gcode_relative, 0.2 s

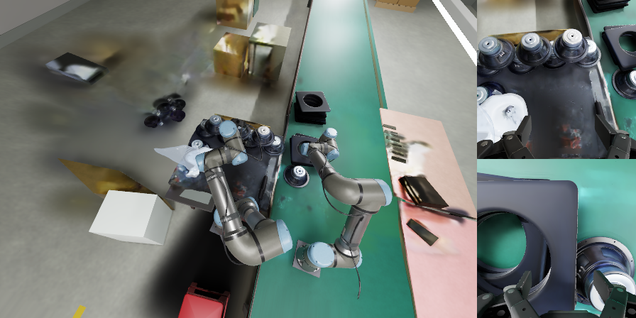R 680 -152 116, 2 6 -100, -98 -21 -3, 86. L 375 337 438, 49 1 -87, -1 -100 -2, 87. Camera -263 91 1304, 51 19 -84, 37 -93 1

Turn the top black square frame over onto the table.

T1 G91 G1 X-0.7 Y0.2 Z-11.8 A-0.4 B0.1 C-0.1 S75.6
